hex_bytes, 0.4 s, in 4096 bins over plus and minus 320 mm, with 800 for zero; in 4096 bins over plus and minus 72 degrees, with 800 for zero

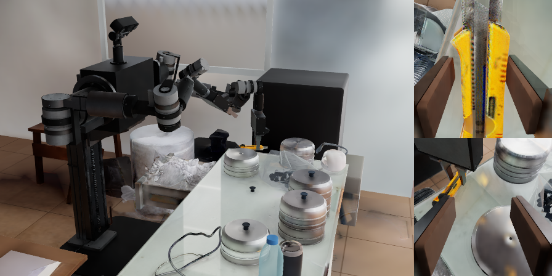R 107 598 1938, 67 64 38, 49 0 -87, 37. L 240 807 2098, 1 100 0, 9 0 -100, 33. Camera 852, 0 34 94, 100 0 0

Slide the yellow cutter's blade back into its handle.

8008008008008008007D87FF802834800800800FF1
